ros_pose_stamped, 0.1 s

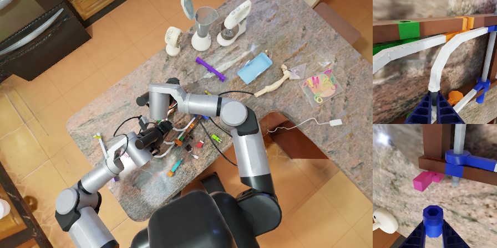R 554 -167 74, 35 -35 -87, -39 79 -48, 19. L 381 -82 54, 25 -50 -83, 36 -74 56, 8. Camera 223 -84 960, 15 -7 -99, -43 -90 0
right_pose: {position: {x: 0.5544, y: -0.1668, z: 0.0740}, orientation: {x: -0.240, y: 0.936, z: -0.221, w: 0.132}}
right_gripper: {position: 0.0195}
left_pose: {position: {x: 0.3814, y: -0.0823, z: 0.0542}, orientation: {x: 0.931, y: 0.214, z: 0.069, w: 0.286}}
left_gripper: {position: 0.0078}

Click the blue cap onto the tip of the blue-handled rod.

right_pose: {position: {x: 0.5551, y: -0.1633, z: 0.0581}, orientation: {x: -0.237, y: 0.934, z: -0.230, w: 0.134}}
right_gripper: {position: 0.0000}
left_pose: {position: {x: 0.3778, y: -0.0785, z: 0.0471}, orientation: {x: 0.934, y: 0.215, z: 0.065, w: 0.277}}
left_gripper: {position: 0.0000}
